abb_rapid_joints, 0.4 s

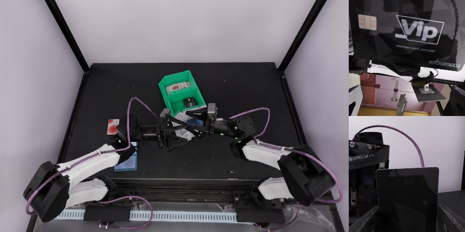R joints 32 78 26 68 -49 14, 222 -15 285, 14 98 17, 99 -13 -4, 53. L joints -39 64 29 38 51 -102, 164 1 292, 0 -100 4, 18 4 98, 86. Camera -170 11 970, 51 3 -86, 2 -100 -2
T_ROB_R: MoveAbsJ [32.2,78.1,26.1,68.0,-48.7,14.3], vmax, fine, tool0;
T_ROB_R: g_MoveTo 52.6;
T_ROB_L: MoveAbsJ [-38.9,64.3,29.1,38.1,50.5,-102.3], vmax, fine, tool0;
T_ROB_L: g_MoveTo 86.4;

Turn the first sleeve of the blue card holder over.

T_ROB_R: MoveAbsJ [32.2,78.1,26.1,67.9,-48.7,14.3], vmax, fine, tool0;
T_ROB_R: g_MoveTo 51.4;
T_ROB_L: MoveAbsJ [-38.2,64.2,32.3,31.4,50.2,-100.5], vmax, fine, tool0;
T_ROB_L: g_MoveTo 86.7;
